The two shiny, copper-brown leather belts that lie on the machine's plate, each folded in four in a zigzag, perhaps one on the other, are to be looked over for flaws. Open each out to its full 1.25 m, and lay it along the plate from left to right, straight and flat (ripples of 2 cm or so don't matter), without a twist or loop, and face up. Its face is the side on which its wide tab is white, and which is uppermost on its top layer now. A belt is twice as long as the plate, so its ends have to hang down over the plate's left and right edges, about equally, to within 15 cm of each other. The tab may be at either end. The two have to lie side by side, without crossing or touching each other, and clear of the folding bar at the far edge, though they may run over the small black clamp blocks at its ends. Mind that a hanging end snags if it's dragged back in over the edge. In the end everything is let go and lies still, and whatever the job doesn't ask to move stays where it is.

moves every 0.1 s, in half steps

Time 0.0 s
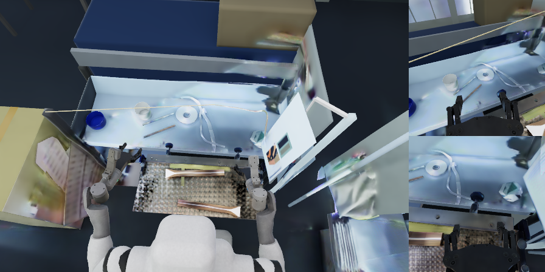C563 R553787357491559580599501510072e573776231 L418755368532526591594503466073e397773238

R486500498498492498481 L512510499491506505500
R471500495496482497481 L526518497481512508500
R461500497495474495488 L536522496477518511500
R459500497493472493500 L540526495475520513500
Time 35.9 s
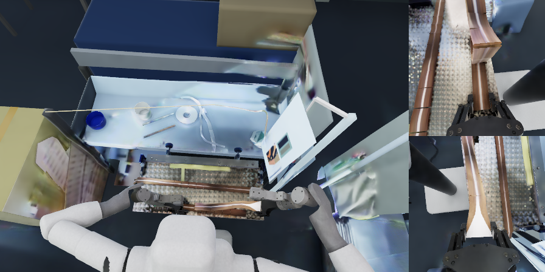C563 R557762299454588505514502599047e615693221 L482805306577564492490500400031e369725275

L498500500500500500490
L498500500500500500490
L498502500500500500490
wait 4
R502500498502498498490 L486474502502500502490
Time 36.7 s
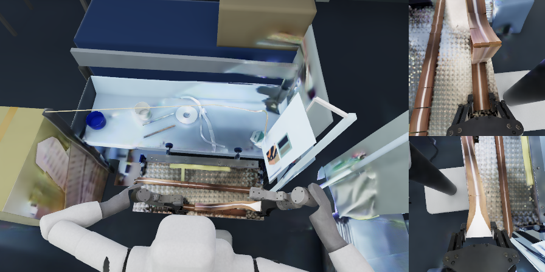C563 R557762299454588505514501599047e615693221 L481805306576564492490500400031e368724274

R504500498501496496490 L472448501
R508500497501498494490 L467430508504500501490
R508502497501498494490 L463432511504498503490
R510502497 L463434511506498501490
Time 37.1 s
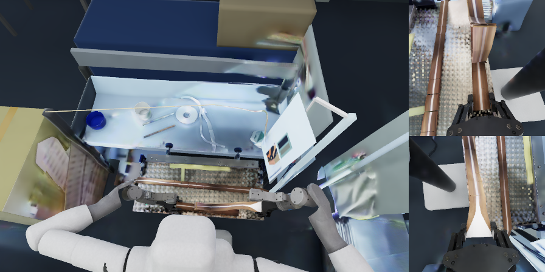C563 R558762298457590506512500599047e615692221 L473794306574566494491501400031e365718265

R506500497 L479458507
R508502497500498496490 L475460507504498500490
R510502497e496482500 L463450507504496501490
R510502499500498496490e494478501 L451444514506494503490
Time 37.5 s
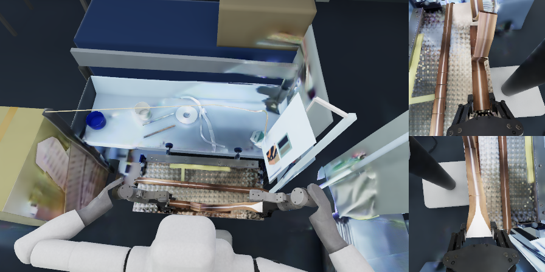C563 R559762298458591505511500599047e614691220 L465785307574568496493503400031e363713256

R510502499 L473464509506496501490
R510502499 L471464510506496501490
R512502499500500498490 L457456507504496501490
R514502498500500496490 L445448513506494501490
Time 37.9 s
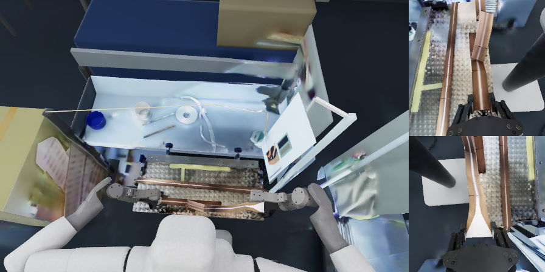C563 R561762298460591505511500599047e614689220 L456778308572569500496505400031e362710247

R508502497 L469466510506496501490
R510502499 L467470512504496503490
R512502499500498498490 L455462508504496503490
R516502498e494482497 L441454515506494503490
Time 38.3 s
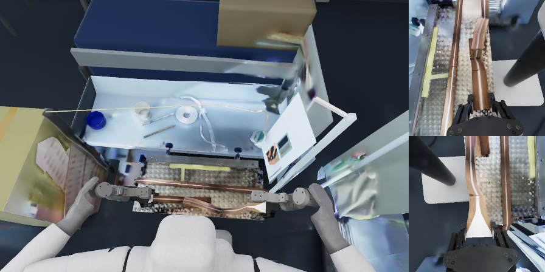C563 R563762298461592504510499600047e613688220 L447771310571571504499507400031e363708238

R510502499e494482497 L465470510504496501490e505480475
R514504498500500496490 L463472513504498503490e506480481
R514502498 L449470508503498506490
R516502498501500496490 L437462514505496505490
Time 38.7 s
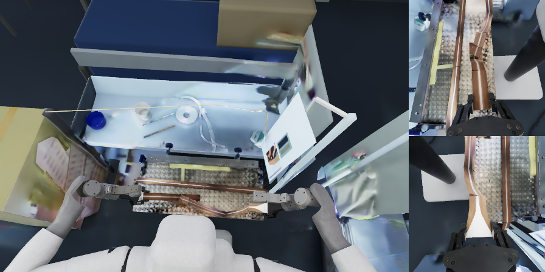C563 R565763297462592504509499600047e612686220 L437766311568573506501508400031e364705233

R512502499 L463474511
R510502499 L461478511505500505490
R512502499 L447474509503502510490
R516502498500500498490 L433468516505498511490
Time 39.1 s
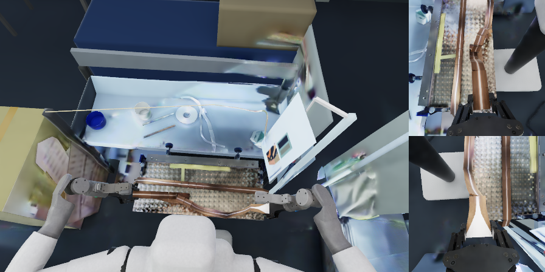C563 R567763297463593504509499600047e612685219 L427761313564577507500509400031e364704230

R512502499 L461478513505498507490e505480493
R510502499 L459480511505498509490e505474495
R512502499500500498490 L443480509502500516490
R514502500 L431476513504500518490
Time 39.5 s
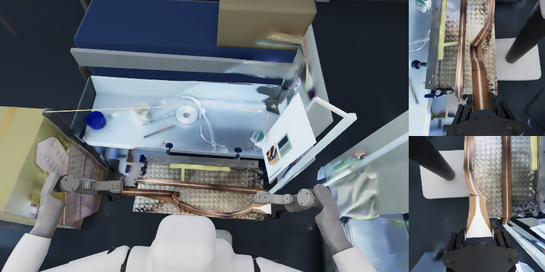C563 R569763297464593504509499600047e612684218 L416758314556582509500511401031e365700229

R510502499 L463482511503500508490
R510502499500500498490 L461484511503498510490e506468499
R512502499 L445480511502500516490e512442501
R514502498 L431478513502498520490
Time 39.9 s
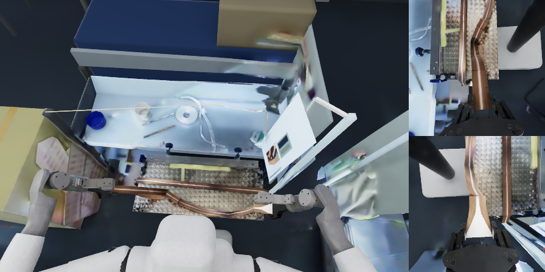C563 R570764297464593504508499600047e611684218 L405754316548587511500513401031e367694228

R510502499 L459488507501500512490
R510502499500500498490 L458488505501500512490
R512502499 L445484509502500516490
R514502498500500496490 L431478513502498520490
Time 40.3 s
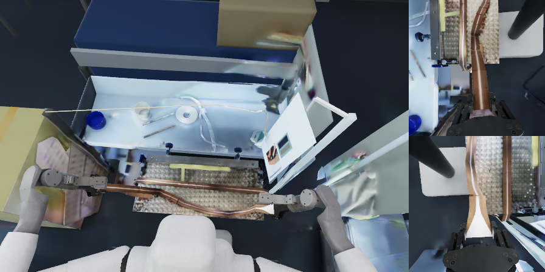C563 R572764296465594504508499600047e611683218 L394751318538591513499514401031e369686229

R512502499 L459486507501500512490
R512502499 L459488507502500514490
R516502498 L445486509502500518490
R518504498 L431480513503498522490
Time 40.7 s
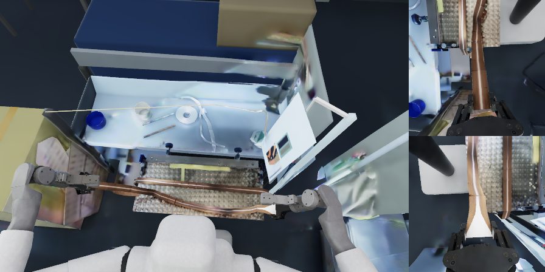C563 R574764296466594504508499600047e611683217 L382749319527595514498515401031e371680230

R512504499 L459486507501498512490
R518504498500500498490 L461486507503500512490
R528506497 L445484511504502518490
R532508498500500496490 L435480514503500522490
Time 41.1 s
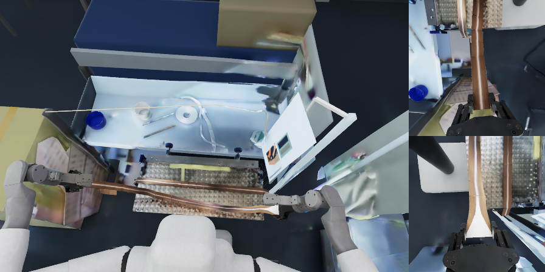C563 R578765296467594504507498600047e610682217 L371746321515598515497516401031e372678231

R536520498 L470516504495502509490
R540532495500500496490 L505552495490504497490
R542536495 L521572491487504494490
R538534495 L523572489489504493490
